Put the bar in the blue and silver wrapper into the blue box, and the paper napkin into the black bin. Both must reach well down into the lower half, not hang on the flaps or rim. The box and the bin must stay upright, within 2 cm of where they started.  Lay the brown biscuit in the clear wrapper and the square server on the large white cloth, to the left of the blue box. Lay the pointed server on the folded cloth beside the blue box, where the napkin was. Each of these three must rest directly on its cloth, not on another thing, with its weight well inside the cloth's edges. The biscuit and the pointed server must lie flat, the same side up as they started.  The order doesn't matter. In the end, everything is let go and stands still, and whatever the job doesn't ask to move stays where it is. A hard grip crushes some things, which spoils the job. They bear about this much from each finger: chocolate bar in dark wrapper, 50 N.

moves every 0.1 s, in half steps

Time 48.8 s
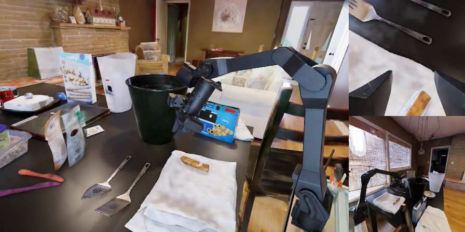C524 R504575391452587488485505599043

R484488497494482488500
R496496499498494496500
hold
hold
hold
R491506498503494500500
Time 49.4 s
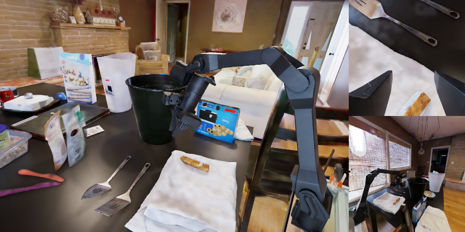C524 R503574391456588484479508598043

R465518489507478498500
R438536475511458493500
R412556459515440491500
R400574442516428490500
R400586426516422490500
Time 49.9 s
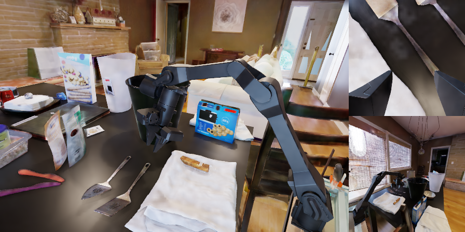C524 R485587382470592476439501579043

R410592417518422491500
R428588418513430493500
R449574430511444493500
R471546453505466497500
R490520484503488500500
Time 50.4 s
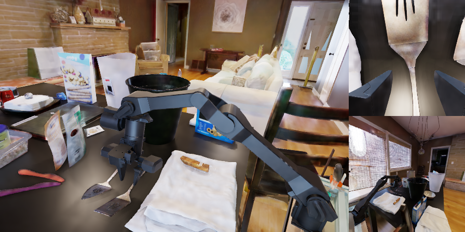C524 R472605366488596474409500541043

R498504499
hold
hold
hold
hold
R500512497501498498500
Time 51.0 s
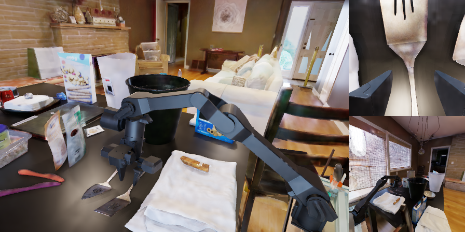C524 R472605366487596474409499541043

R500524497
R500530497500496500500
R500524497
R500520500
R500522500
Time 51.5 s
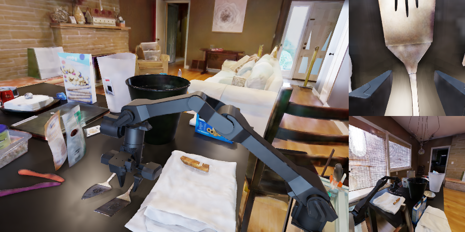C524 R472611365488596474408499540043

R498524499
R500522500
R500512500500500500460
R500506500500498500460
R502502501500500500473
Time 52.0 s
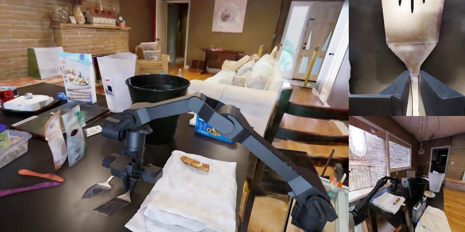C524 R472613365488596473408500540008

R494498501502498501492
R497502500502498501494
R503504500500500500494
R503504500500500500494
R506474499503506500494
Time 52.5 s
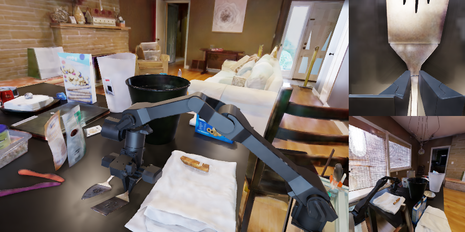C524 R472613365487596474408499540007

R510446500504512501494
R525432497503522505494
R539428493504530511494
R546444494503534513494
R548454495501536514494
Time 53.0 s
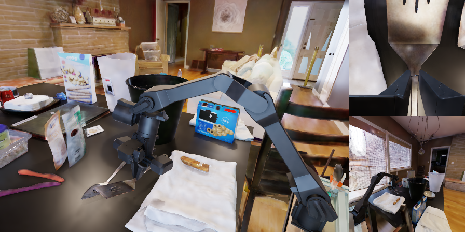C524 R480598363476595482420491559007

R549458493500534516494
R550462492500534513494
R548464495500536513494
R546466494499534514494
R545470495499534514494
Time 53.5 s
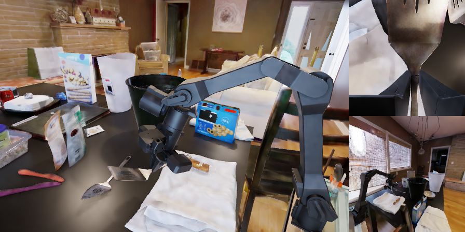C524 R492589361461592492443483580007

R542470496497534516494
R526482500498520509494
R508494499497508503494
hold
hold
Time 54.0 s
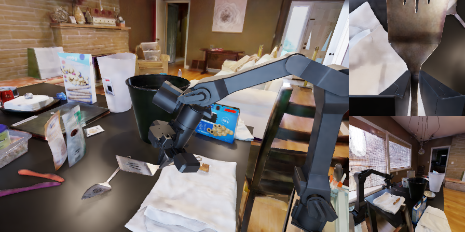C524 R496586360455589496454481587007

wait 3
R510514500498506496494
R540548504490524490494
R575584506482544481494
R598602503479554475494
R597592499480552476494
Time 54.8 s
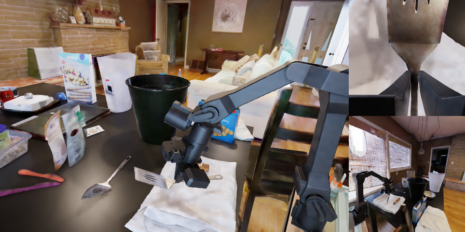C524 R510601360467594498480495598007

R569562497487536484494
R530526498495516493494
R506506499
hold
hold
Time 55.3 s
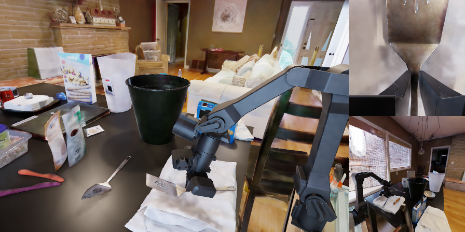C524 R515606360471596498491500600007

hold
R502504501
R500506503
R500510500
R500510500
R500510500
R503510500
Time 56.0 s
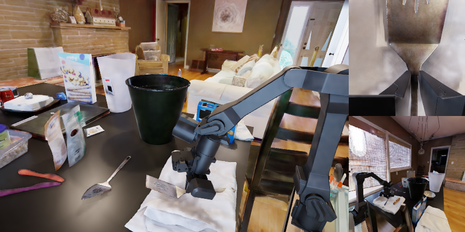C524 R515608360471596498491500600007

R501512498
R500512500
R500508500
R500500500
hold
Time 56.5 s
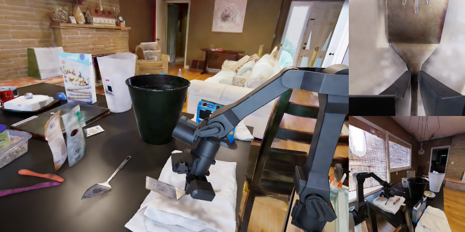C524 R515609360470595498491499600007

hold
hold
hold
R500498500
R500496500
R500496500500500500524
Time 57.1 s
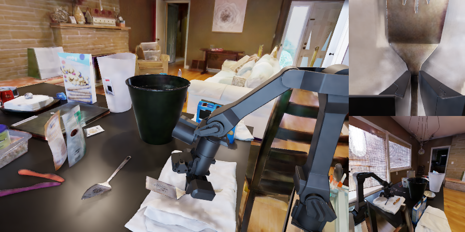C524 R515609360471596498491500600008

R500498500500500500524
R500498500500500500521
hold
hold
hold
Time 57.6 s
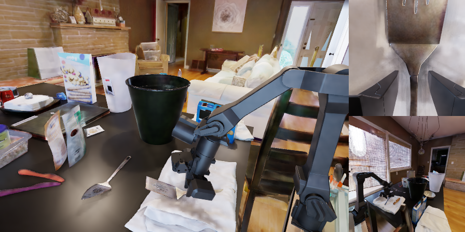C524 R515609360471596498491500600030

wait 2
R495480503497498497500
R491458508495496493500
R468440520493492489507
R452438528490490487507
R434434534490490490500
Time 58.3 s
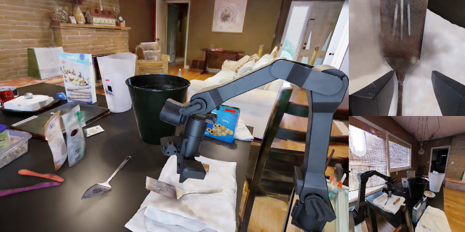C524 R507596365478597491486506599037

R431438534490490490500
R429440533489488488500
R429442533489486488500
R459466518492492494500
R487490507
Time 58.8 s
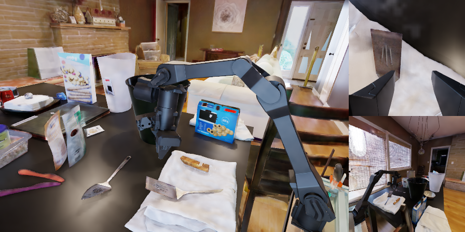C524 R493584373487597482478515596037

R500502500
hold
hold
R479508504501498506500
R426526512500490518500
R364550521499480536500
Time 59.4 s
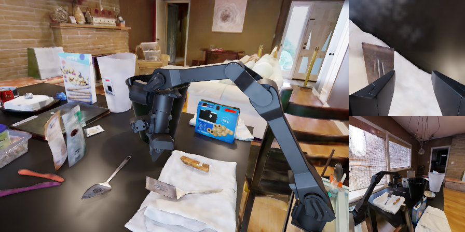C524 R484588375480596481474513596037

R327568522501474547500
R327572516502472551500
R357564510503474544500
R409540504502482530500
R460518501500492513500
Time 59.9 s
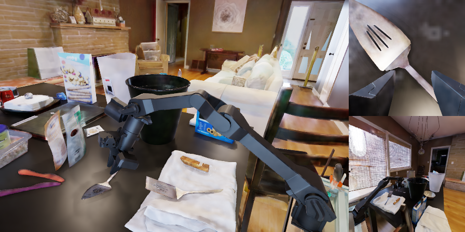C524 R454604378453585475453500588037

R493504499
hold
hold
hold
hold
R497512500
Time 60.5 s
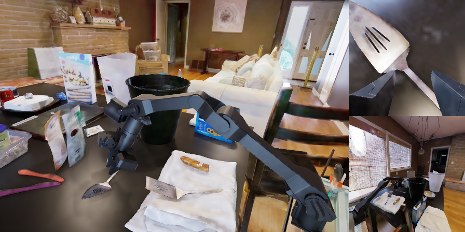C524 R453605378453585475453500588037

R496524499
R497532500
R497526500
R499522502
R500524500
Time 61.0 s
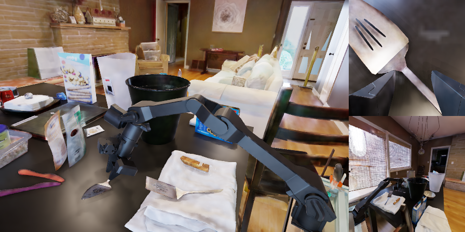C524 R453611378453585475453500588037

R500524500
R500522500
R500512500501500498464
R500506500501500498464
R500506500500500500479
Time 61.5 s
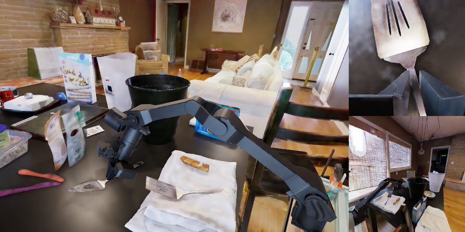C524 R452613377452584475453500588008

R500506503500500500493
R503506503501500498494
R503506503501500498494
R506476499
R506442499498502499494
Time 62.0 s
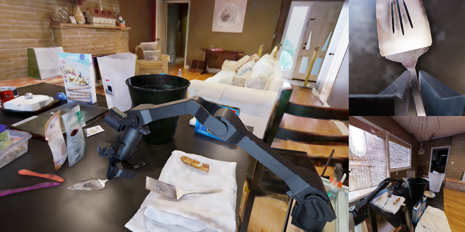C524 R453611377453585475453500588007

R508410496497506503494
R509388495498508506494
R505432497499506504494
R501476498
hold
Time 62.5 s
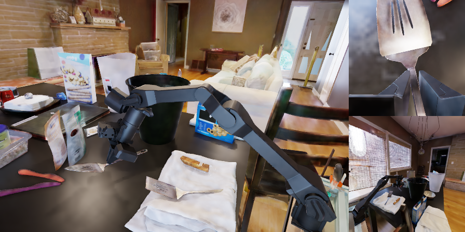C524 R454596377451584477457500590007

hold
R498496499
R498496499
R500496500
hold
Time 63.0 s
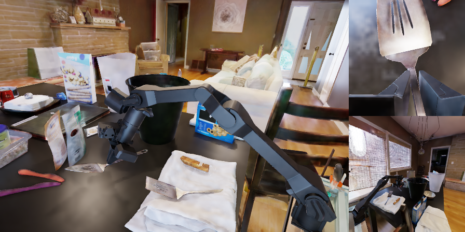C524 R454596377451584476457500590007

hold
hold
R504468501502504504494
R509438505505510507494
R527414511508516509494
R542402518511520509494
